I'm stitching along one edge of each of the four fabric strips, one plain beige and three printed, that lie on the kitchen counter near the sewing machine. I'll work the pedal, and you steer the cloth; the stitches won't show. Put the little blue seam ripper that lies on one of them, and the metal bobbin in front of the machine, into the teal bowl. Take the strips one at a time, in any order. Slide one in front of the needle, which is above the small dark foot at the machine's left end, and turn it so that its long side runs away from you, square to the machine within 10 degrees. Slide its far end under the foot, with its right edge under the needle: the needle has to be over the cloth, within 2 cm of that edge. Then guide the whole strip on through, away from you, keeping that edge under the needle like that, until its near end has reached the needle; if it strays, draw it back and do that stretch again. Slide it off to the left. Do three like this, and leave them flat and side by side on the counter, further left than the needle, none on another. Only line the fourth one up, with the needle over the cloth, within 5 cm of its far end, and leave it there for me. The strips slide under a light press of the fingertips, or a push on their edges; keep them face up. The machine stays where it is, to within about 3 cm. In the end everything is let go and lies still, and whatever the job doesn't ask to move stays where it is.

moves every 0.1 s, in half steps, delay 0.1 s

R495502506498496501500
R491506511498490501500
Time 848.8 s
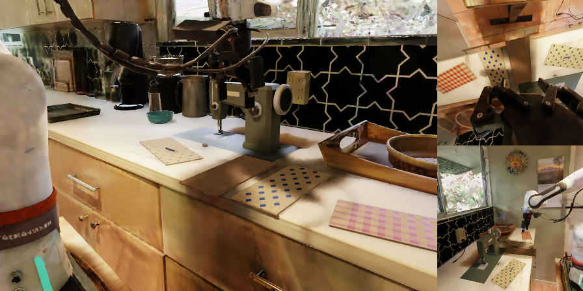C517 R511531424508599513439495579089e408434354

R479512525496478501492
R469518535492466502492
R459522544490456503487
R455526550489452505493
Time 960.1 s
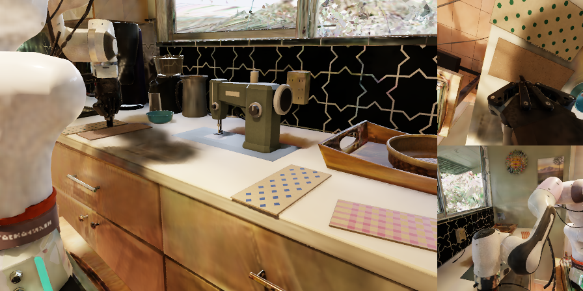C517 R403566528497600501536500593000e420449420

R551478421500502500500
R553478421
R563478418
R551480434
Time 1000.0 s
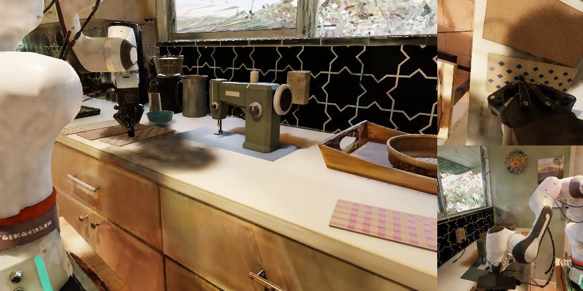C517 R424572517499600504544497590000e426444412

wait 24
R499506496
R499512496
R498514488498504501500
R496516480498506499500
R495516470496512499500
R492516461494514500500
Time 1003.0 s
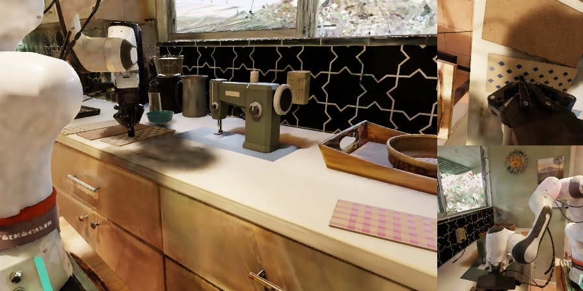C517 R424572517499600504545497589000e426444412

R492516461494512500500
R491516457493512498500
R491516457493512498500
R493516456493512498500
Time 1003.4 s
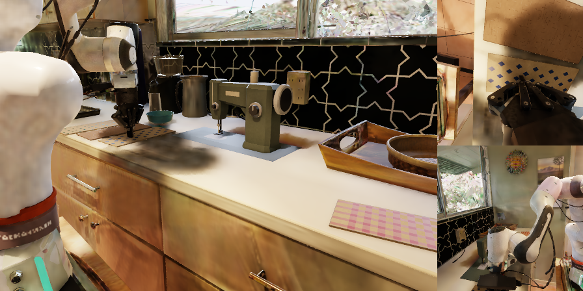C517 R423572515499600504549498587000e425443411

R494518460493508498500
R494516460493508498500
R495516458493510498500
R495516458493510498500
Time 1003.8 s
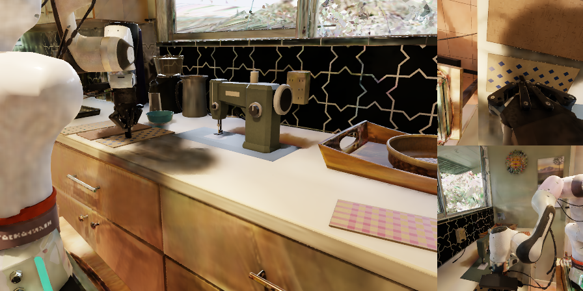C517 R422572512499600503552498585000e425442410

R496516461493508498500
R498514467493506498500
R500514473493504498500
R501514475493504498500
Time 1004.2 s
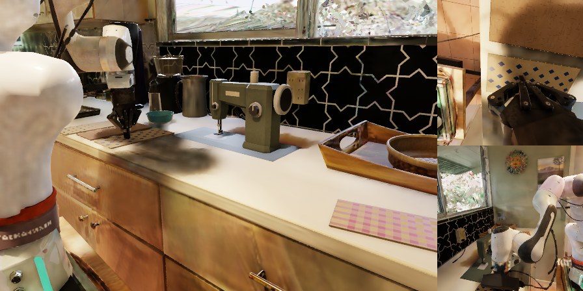C517 R422572510499600502554499584000e425442409

R500500500500500500500
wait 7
R502486499
R502470499
R522456483500494500500
R543440468500486500500
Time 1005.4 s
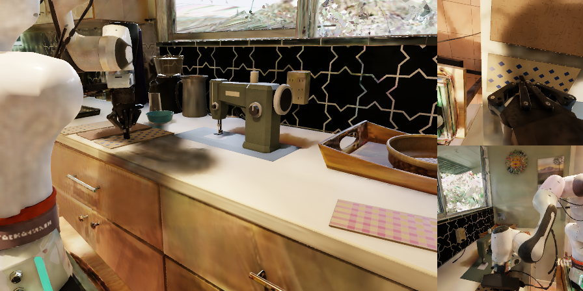C517 R422572509499600501554500584000e425441408

R547438469502486501500
R560444458504482501500
R566454450504480501500
R572464442504476501500
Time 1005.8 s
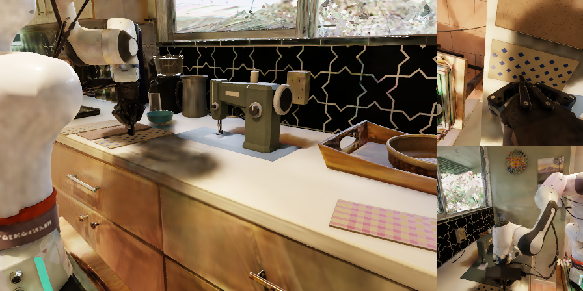C517 R429567504500600499548501588000e425439403

R555470456505482503500
R558470457507482502500
R560470456507480502500
R569468452507476502500
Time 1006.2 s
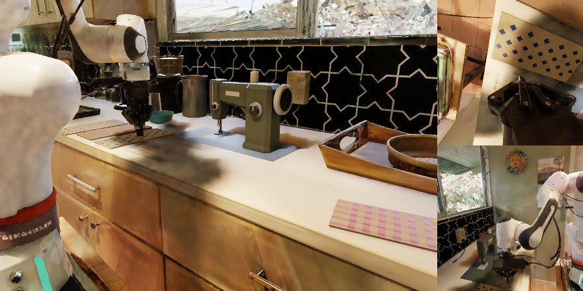C517 R438566496500600498539502592000e426436397

R554470465509482501500
R558470463509480501500
R559470461509478501500
R569470454509476501500
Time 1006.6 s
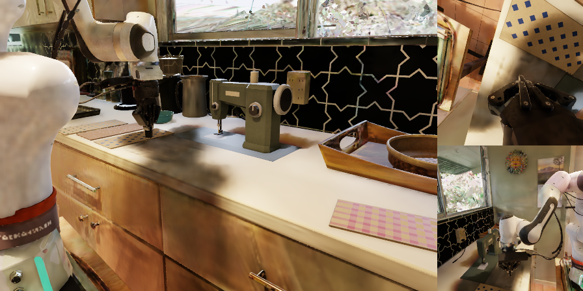C517 R447565488500600497530503595000e426435391

R556470466509482501500
R558470465511482501500
R560470463511478501500
R570470455509476501500
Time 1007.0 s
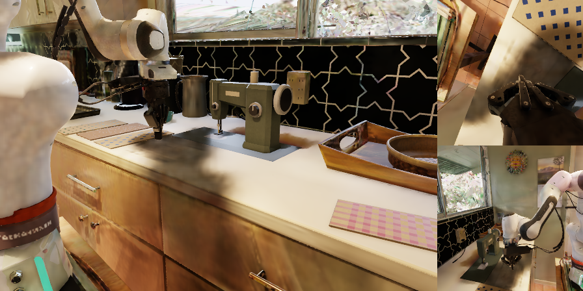C517 R456564481500600497520503598000e427434386

R557472468509482501500
R561472467509482501500
R562472462509478501500
R570472455509476501500
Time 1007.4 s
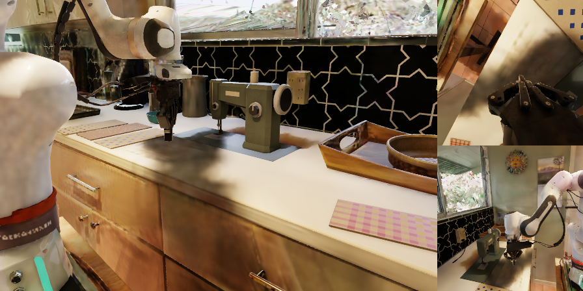C517 R465563474499600497510503599000e427433382

R556472466509482501500
R560472463508480500500
R561472460506478500500
R571472453506476500500
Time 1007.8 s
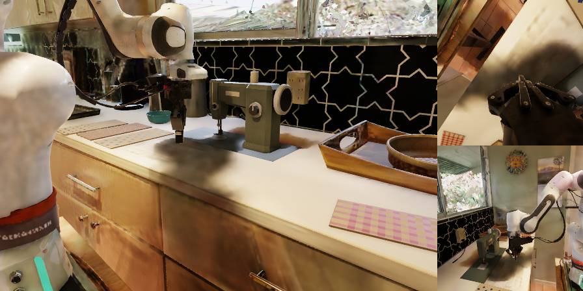C517 R474563467499600498500503600000e428433379

R560472463506480500500
R565472459506480498500
R566472457506478498500
R576472449506474498500
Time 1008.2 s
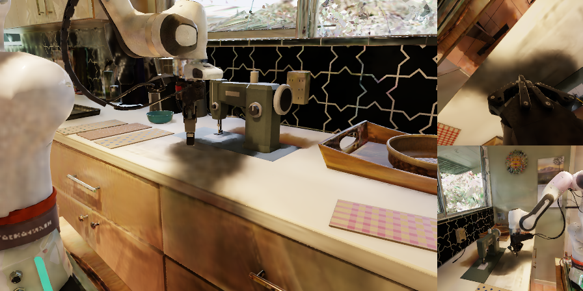C517 R482562460498600498491502600000e429432376

R563474460505480496500
R568474456505480496500
R569474454505476494500
R580474446505474494500
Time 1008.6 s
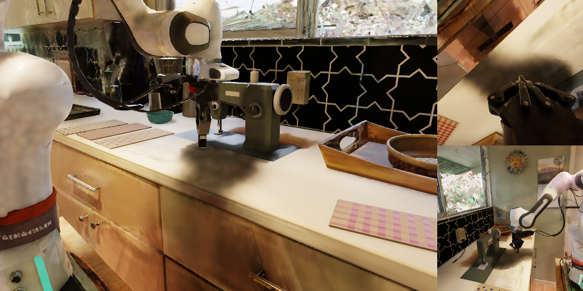C517 R491562453497600499481501598000e430432374

R567474459505478494500
R571472457505478494500
R574472456503476495500
R587472450503474495500
